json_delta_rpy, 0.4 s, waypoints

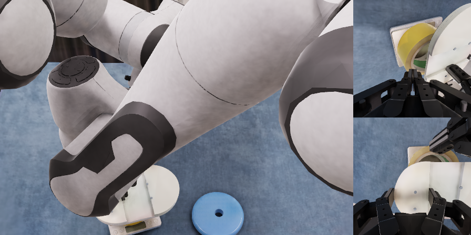R 304 117 108, 1 0 -100, 26 -96 1, 57. L 397 94 98, -49 38 -79, -87 -23 43, 1. Camera -136 -17 835, 66 0 -75, 0 -100 0

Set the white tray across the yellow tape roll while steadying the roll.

{"right": {"position": {"x": 4.9, "y": 0.5, "z": -14.6}, "rotation": {"roll": -0.3, "pitch": 0.9, "yaw": -0.4}, "grip": 0.20}, "left": {"position": {"x": 3.1, "y": -1.8, "z": -18.9}, "rotation": {"roll": 0.4, "pitch": 0.2, "yaw": 0.0}, "grip": 0.00}}
